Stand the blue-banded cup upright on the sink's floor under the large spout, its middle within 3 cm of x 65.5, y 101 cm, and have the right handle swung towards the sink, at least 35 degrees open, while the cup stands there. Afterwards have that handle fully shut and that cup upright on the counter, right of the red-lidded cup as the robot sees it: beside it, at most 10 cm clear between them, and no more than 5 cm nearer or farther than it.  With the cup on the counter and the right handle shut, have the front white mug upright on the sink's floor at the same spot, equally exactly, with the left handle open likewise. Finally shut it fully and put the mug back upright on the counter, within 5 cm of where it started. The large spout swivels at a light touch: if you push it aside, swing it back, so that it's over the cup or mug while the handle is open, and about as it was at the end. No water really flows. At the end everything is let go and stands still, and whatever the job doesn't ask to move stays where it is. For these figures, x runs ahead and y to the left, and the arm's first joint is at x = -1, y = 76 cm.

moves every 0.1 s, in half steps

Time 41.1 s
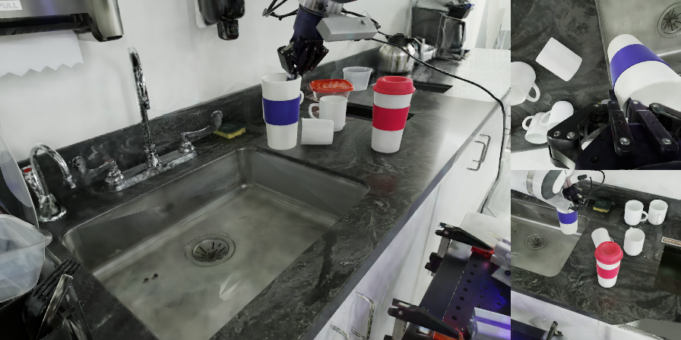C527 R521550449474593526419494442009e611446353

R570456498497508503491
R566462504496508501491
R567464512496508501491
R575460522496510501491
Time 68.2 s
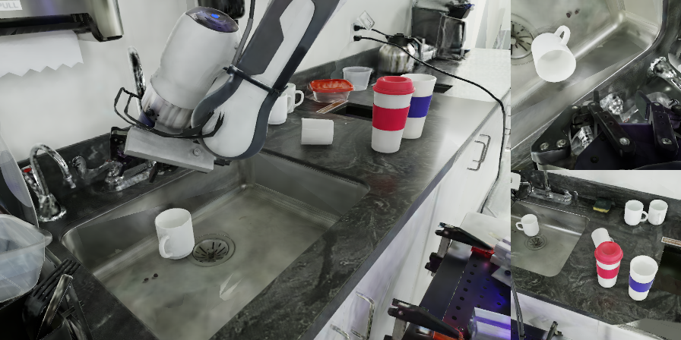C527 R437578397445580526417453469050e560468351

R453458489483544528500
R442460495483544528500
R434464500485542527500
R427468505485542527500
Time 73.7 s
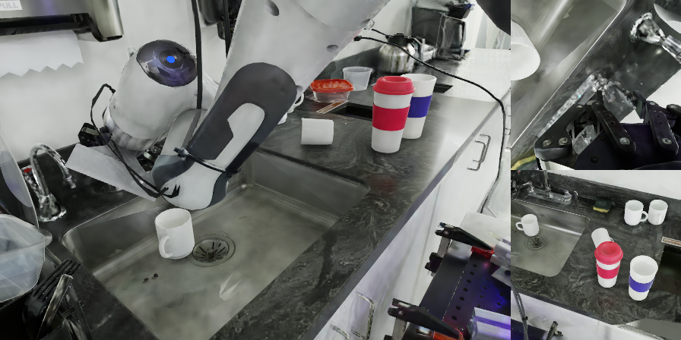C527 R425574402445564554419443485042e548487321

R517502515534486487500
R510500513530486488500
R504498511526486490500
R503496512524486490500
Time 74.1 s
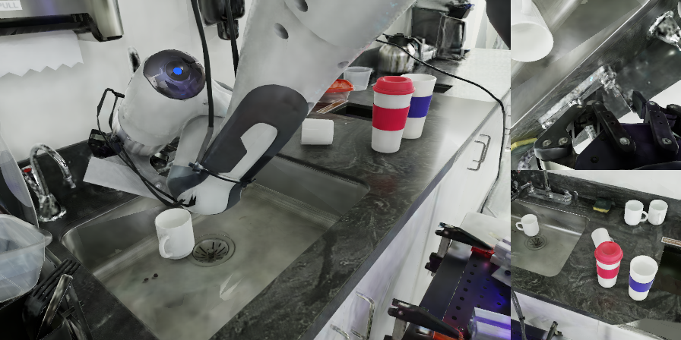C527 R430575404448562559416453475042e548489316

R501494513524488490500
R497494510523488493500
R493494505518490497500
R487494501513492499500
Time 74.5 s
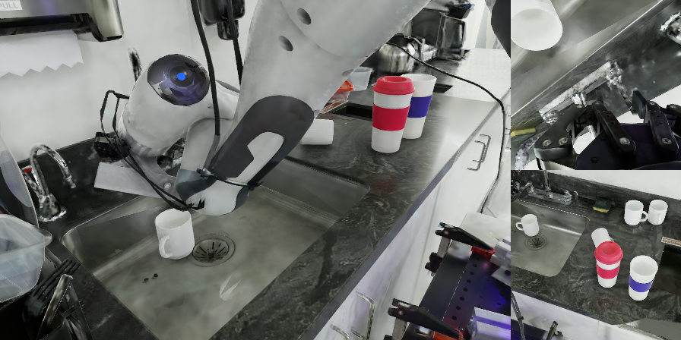C527 R432576406449560561414458471042e548490314

R484494498512492502500
R482490498510492503500
R480488499510492503500
R483490500508494503500
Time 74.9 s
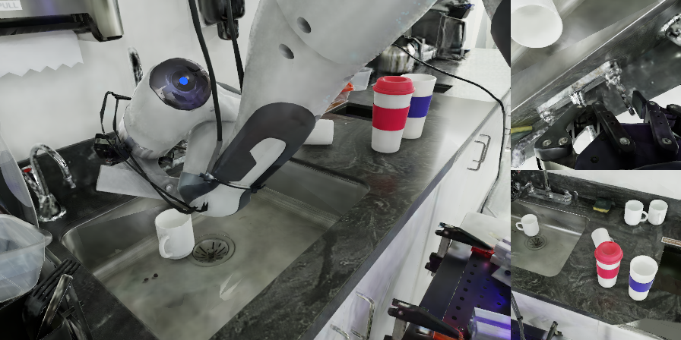C527 R431575406448559562415459467042e548491313

R487494499505496502500
R488496498
R491498499
R493498498
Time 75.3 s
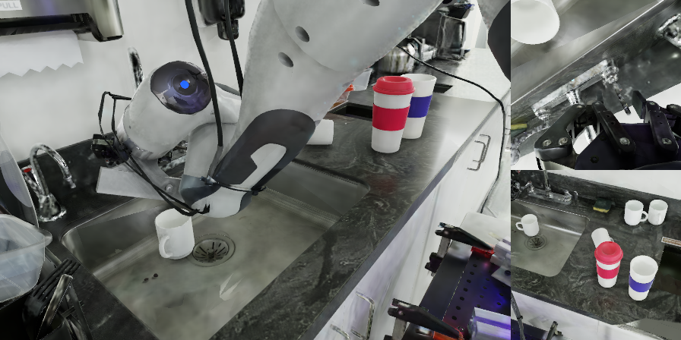C527 R430575406447557562416460464042e548492313

R496500500
hold
hold
hold
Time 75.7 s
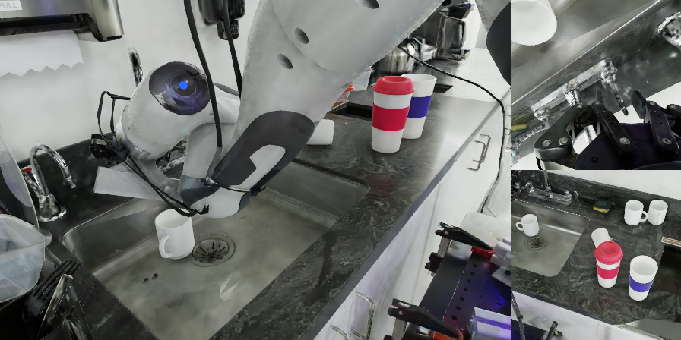C527 R430575405446557562416459465042e548493313

hold
hold
R490500497491504506500
R481500490485506510500
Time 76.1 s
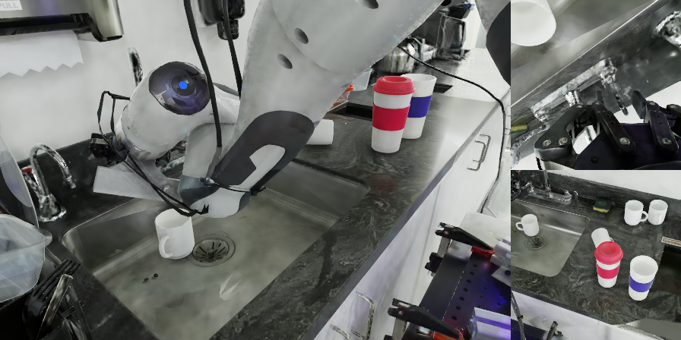C527 R429574405446557562416457466042e547493313

R469502482474508517500
R460504475467510519500
R456502474461510522500
R451496474459512522500
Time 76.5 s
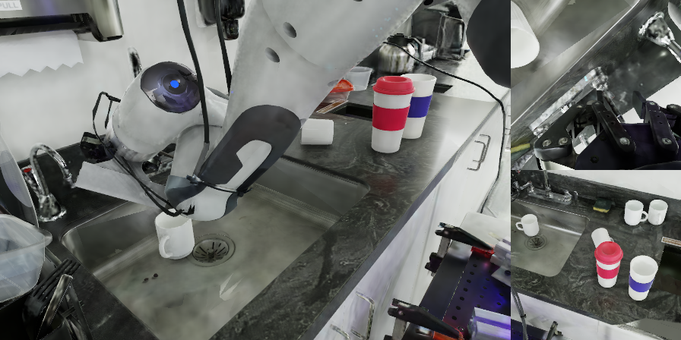C527 R425576404444559559419448474042e546493316

R451490479459512522500
R450488481459512521500
R451488485458512519500
R453488490459512516500
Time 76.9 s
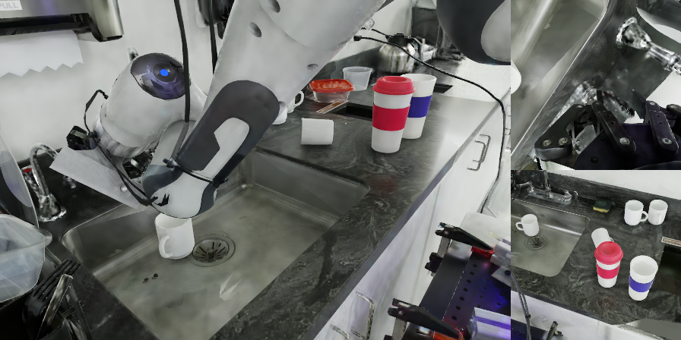C527 R417576402440562550425435491042e544491326

R467488492468510512500
R472488494471510509500
R476492492473510508500
R482496488478506504500
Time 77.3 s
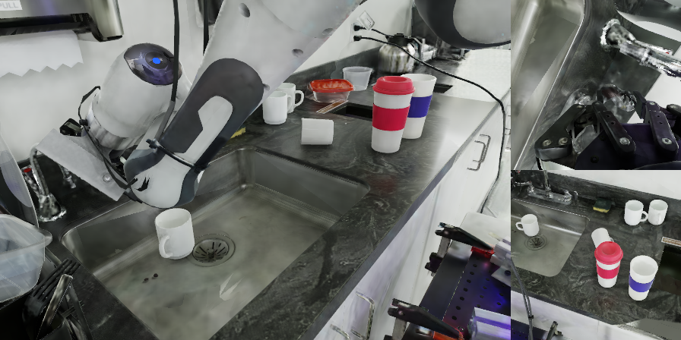C527 R412575403438564546429430502042e543490332

R483496489480506504500
R485496489480506504500
R485496489480506504500
R486496491478506504500
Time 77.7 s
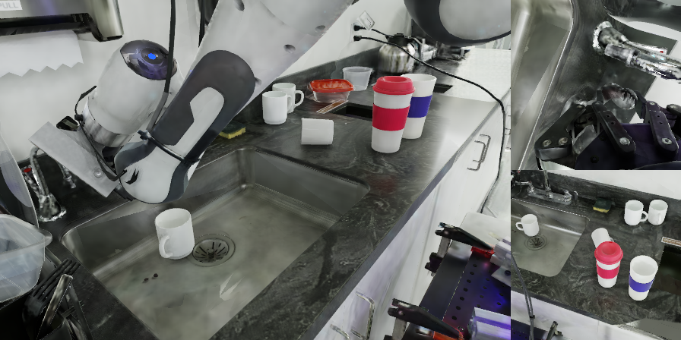C527 R410575403438565543431428508042e543491336

R484498491477506502500
R481496490480506504500
R481496490484504502500
R481496490488502503500
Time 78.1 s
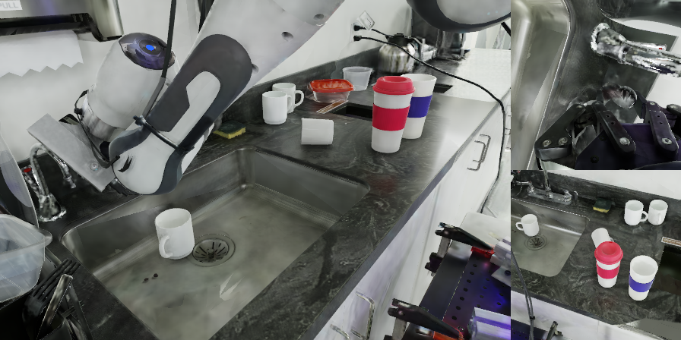C527 R410575404439568541431429515042e543489338

R480496488491502504500
R480496488493500505500
R480496488493500505500
R480496488495500504500
R480496488495500504500
R480496488495500504500
R500476478495500504508
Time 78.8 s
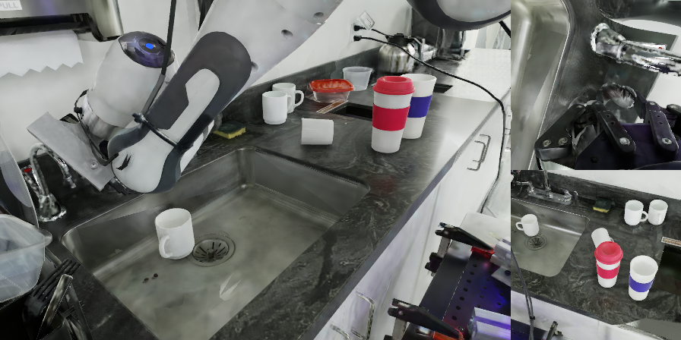C527 R410575404439568540431429516043e543489338

R519458471496500501508
R545444461497500499506
R575438456500498496500
R600472459503486486500
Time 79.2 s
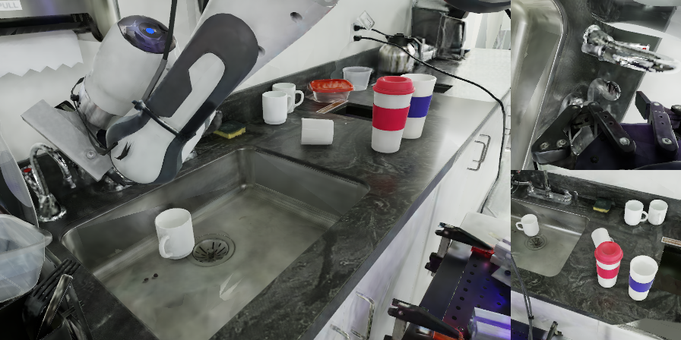C527 R411569402438566541432428514050e545486336

R615510464506474478500
R598524476505474481500
R596538482506468478500
R593542481510462477500
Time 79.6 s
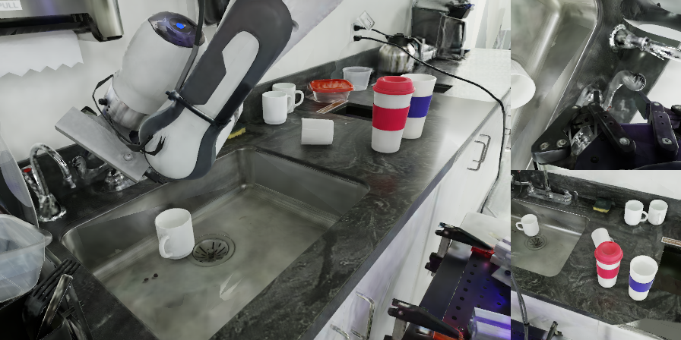C527 R423572400440571537424435503050e551477338

R576530479507468480500
R573530484509464479500
R571530485510458477500
R572536491513452473500
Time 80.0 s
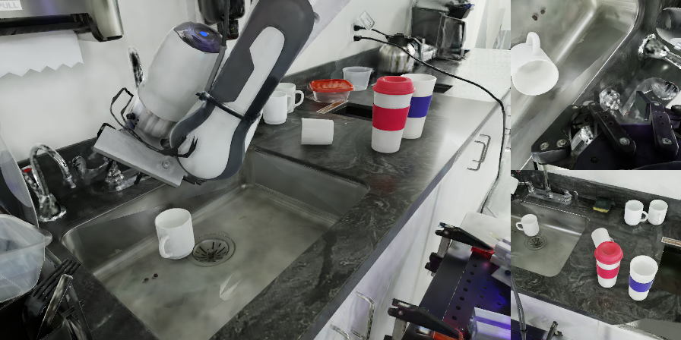C527 R432580400443576532418444487050e554474346

R572536502514450471500
R567536506514450471500
R562536506516450470500
R558538505515448468500
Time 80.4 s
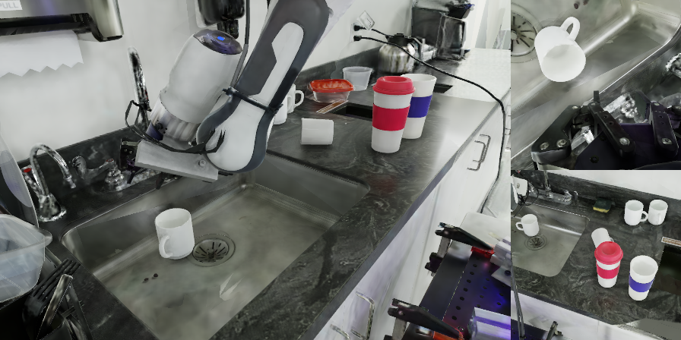C527 R439587404447581525417457464050e557472357

R556538506515448468500
R552538507515448468500
R549536511515448468500
R546538512517448467500
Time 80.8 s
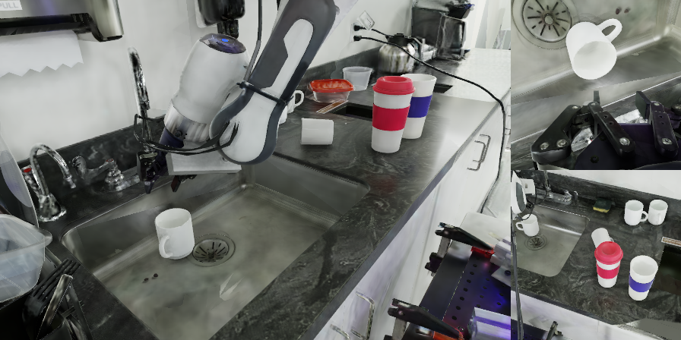C527 R446594408454586520423472442050e560472366

R539538512515450468500
R524530506512462476500
R517528504509466479500
R512528502510468481500
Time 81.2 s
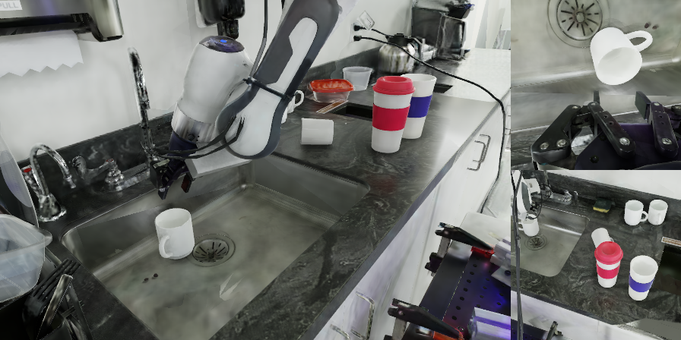C527 R451598411461590519432485428050e561473370

R510526503508470482500
R508524503507474484500
R504516500504478488500
R504516499505480490500
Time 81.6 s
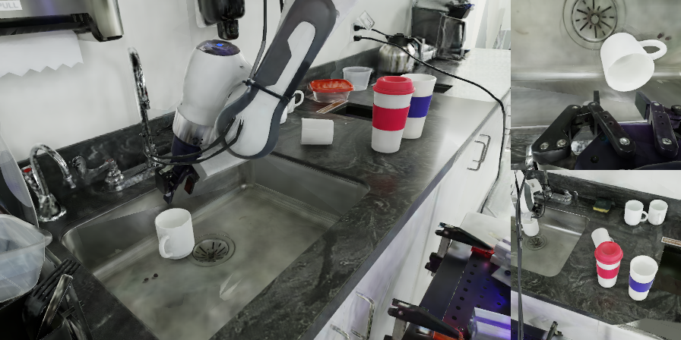C527 R453601413464592518438491422050e561474372

R506514498505480490500
R506516498506480487500
R506516500506480487500
R503512497503482490500
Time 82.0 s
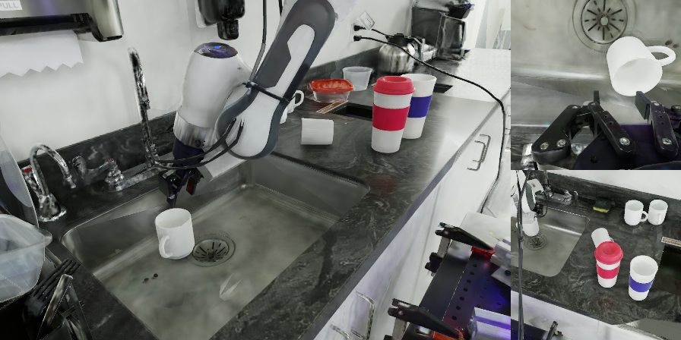C527 R454603414467593518443496418050e561475373

R502508495502486493500
R502506493500490494500
R501504491500492496500
R499502487500492496500
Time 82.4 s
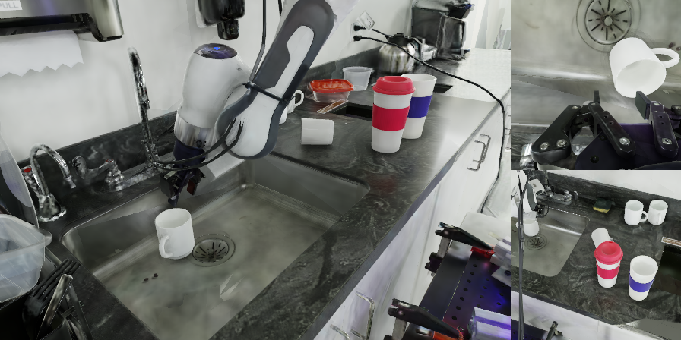C527 R454604414467593518445497417050e561476374

R499502487500492496500
R500502489500494496500
R500500494
hold
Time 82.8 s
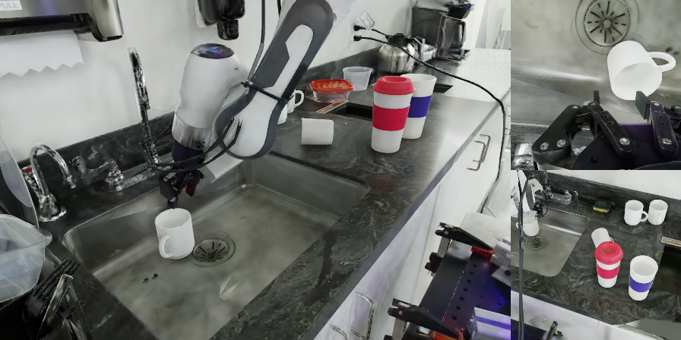C527 R454604413469593517447498415050e560476374

hold
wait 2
R498520501
R497538503
R493556505
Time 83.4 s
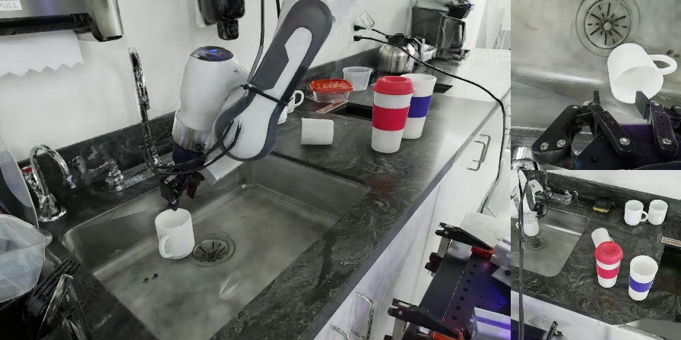C527 R455606413470594517448498415050e560477374

R490566508
R485570510
R480568510
R481546507502500506500
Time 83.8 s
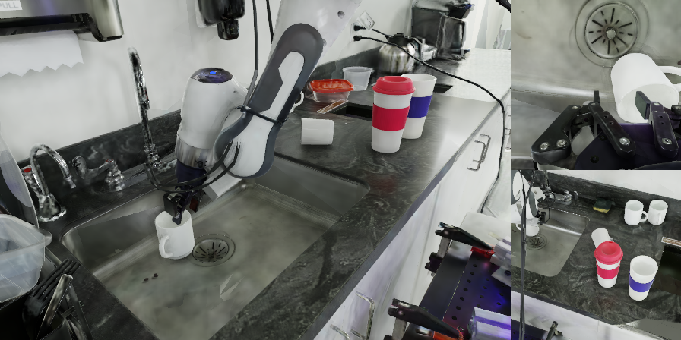C527 R455615413471594516447498415050e556482376

R483526507502500506500
R485508506502500506460
R488498507502500506460
R489496504504500505460
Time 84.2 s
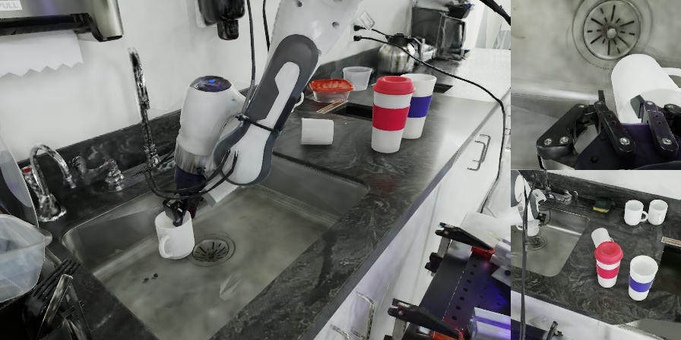C527 R454619414471594516447498415038e555485377

R493496503502500506462
R494500502502500506471
R498502501501500504480
R502502499501500502489
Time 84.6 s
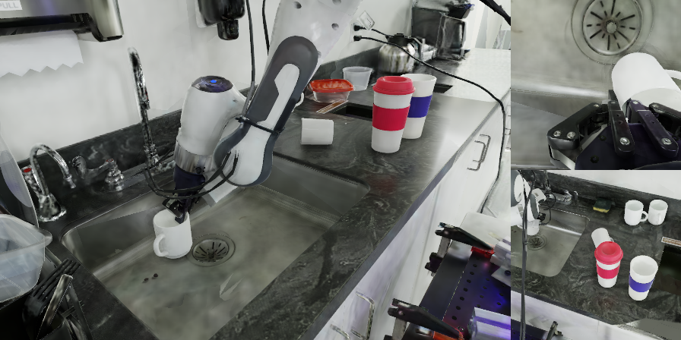C527 R452618414468593517448498415009e554485376

R504502499500500500492
R504502499500502500492
R504502499500502500492
R504502499
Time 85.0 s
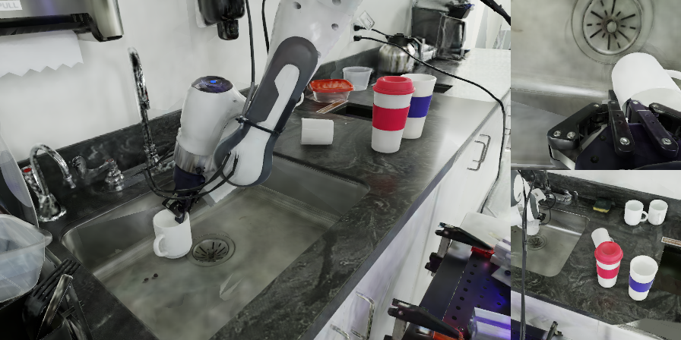C527 R452618415468593517448498415009e554485376

R504502499
R504502499
R504502499
R511484496
R519466493
R526450490
R532432488
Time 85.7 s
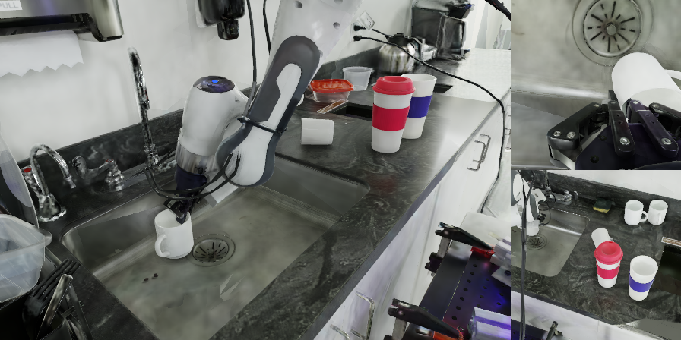C527 R453618414468593517448498415009e555484376

R527432492
R519438495
R516452496
R512464497
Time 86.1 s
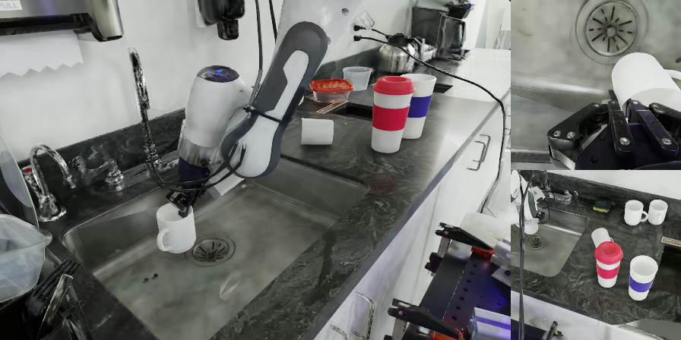C527 R455613413468593517448498415009e557481375

R510470498
R506470500
R504470499
R503476497
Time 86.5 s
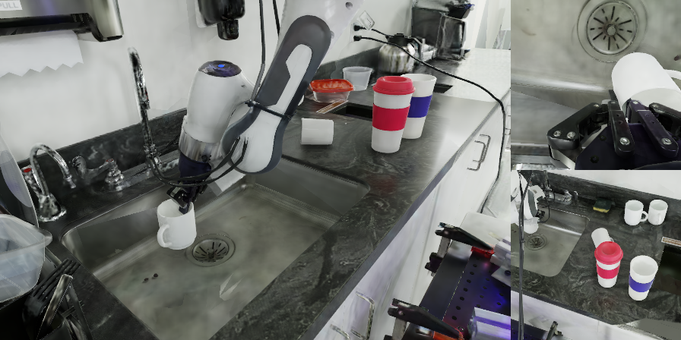C527 R456611414468593517448498415009e558479374

R505488496
R503498497
R501504497
R500506500
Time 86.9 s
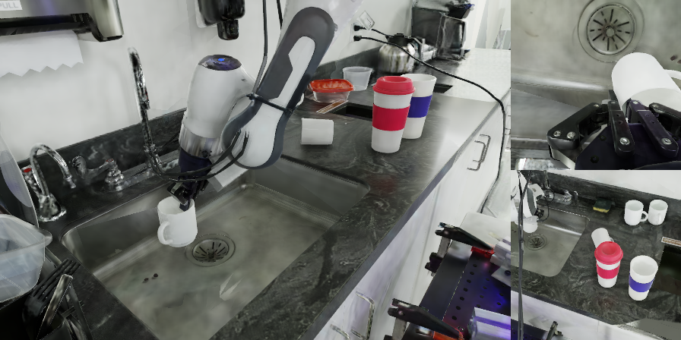C527 R457609413469593517447498415009e559477374

R498506501
R496504501
R494504502
R494504502
R494504502
R494504502
R494504502
R494504502
R494504502
R494502502
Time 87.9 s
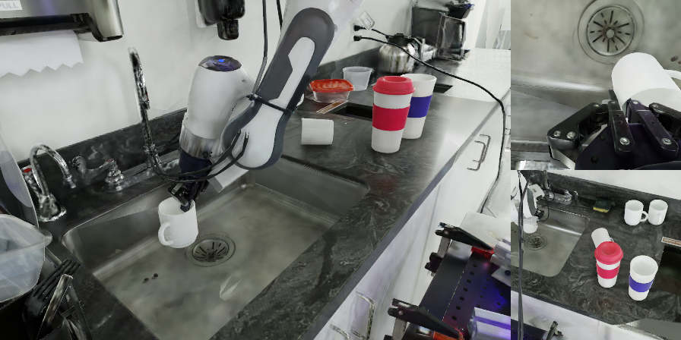C527 R457609413469593517447498415009e559477374

R494502502
R496500501
hold
hold
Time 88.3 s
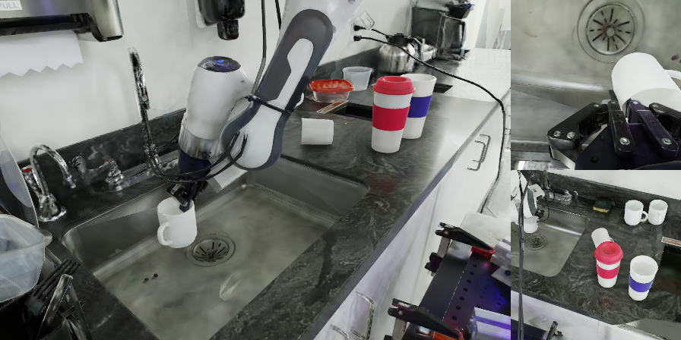C527 R456610413469593517447498415009e559478374

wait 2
R515486511500506500492
R532474522500512500492
R562448542500524500492
R589426557502534499492
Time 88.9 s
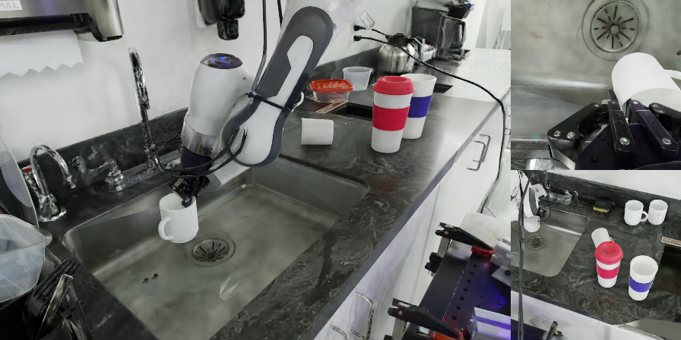C527 R458608417469593519442497419009e560476374

R615406564501542497492
R631396565501546497492
R637392560499546498492
R638394555499546498492
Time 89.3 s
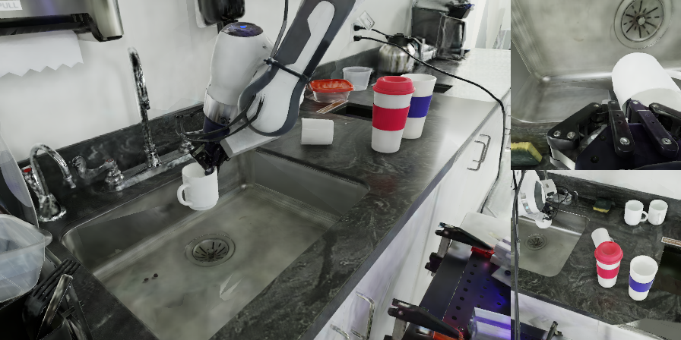C527 R472595430474593526426498433009e569467371

R638396551497548499492
R637398549497548499492
R636400550497548499492
R634402551497548499492
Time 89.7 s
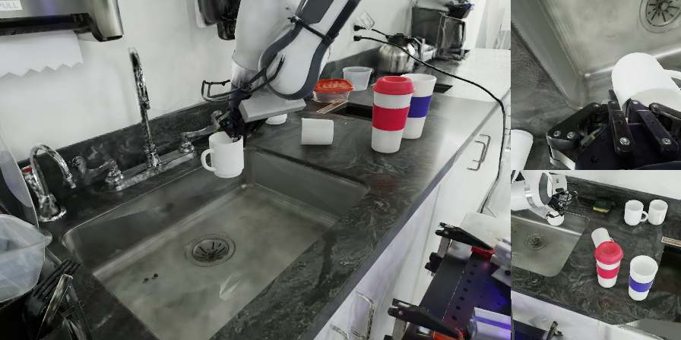C527 R489581442481593531412498452009e580458367

R630402552497548499492
R628404553498548501492
R626404552498546501492
R626406552498546501492
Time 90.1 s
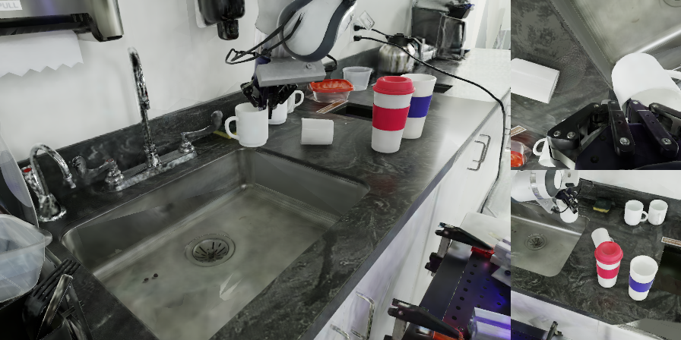C527 R505568453489593534403498474009e590452363

R613420548500542500492
R601432544501540502492
R590444542500536500492
R567462528502526499492
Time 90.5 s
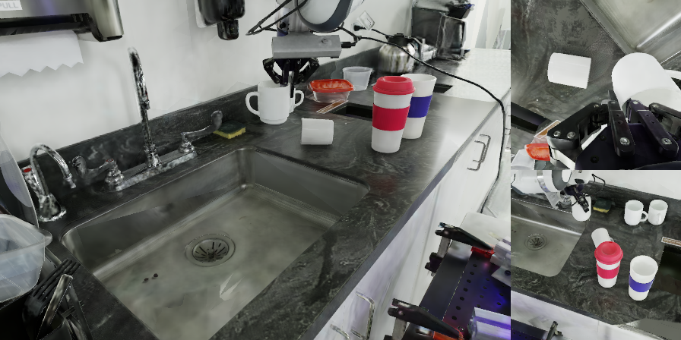C527 R518559460495594535400497491009e596449361

R563466535502526499492
R565468545502530499492
R572466558501534497492
R575472570503538497492
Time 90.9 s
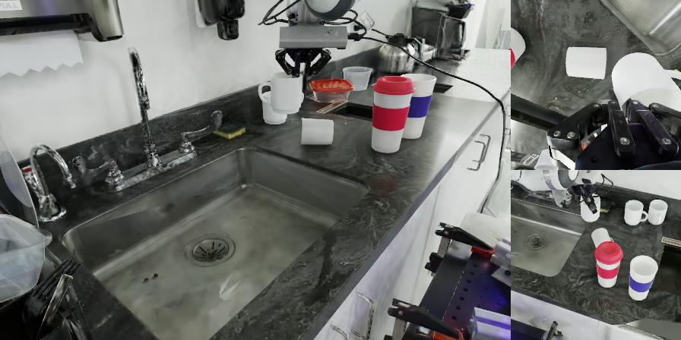C527 R528555467500594534400497508009e599449361

R573478577503540497492
R565488578503538497492
R563504578503536497492
R562518581503536497492
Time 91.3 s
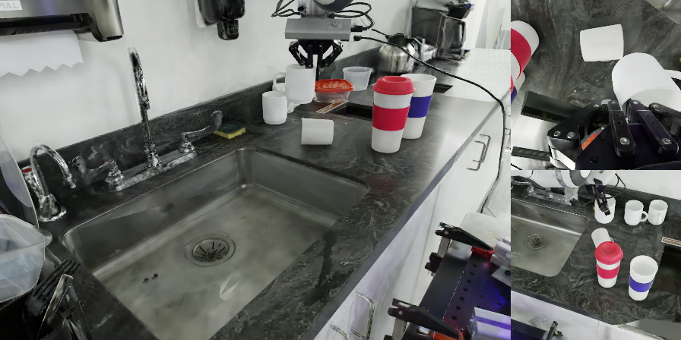C527 R536553476505594534403497523009e599449363

R564526582503536497492
R546520562501526497492
R547528555501524497492
R551536549501524497492
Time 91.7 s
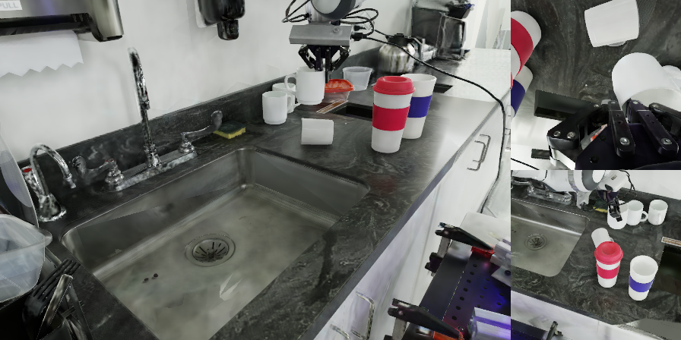C527 R545557486511594533408498538009e595452369

R561544551501526497492
R549534543502520499492
R550542540502518499492
R550548539503516501492
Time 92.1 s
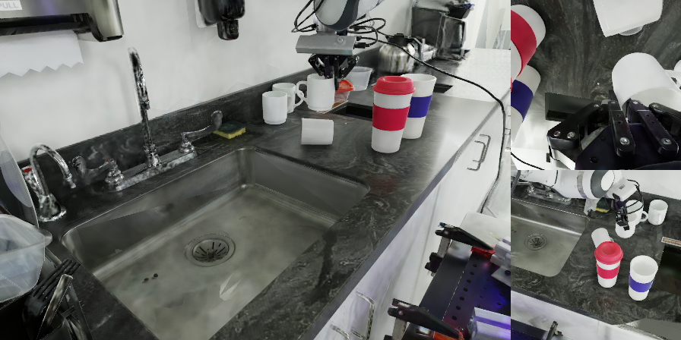C527 R554564490516594531412500547009e593454373

R553556537503518503492
R545546532505514502492
R538546521504522500492
R532544511504530500492
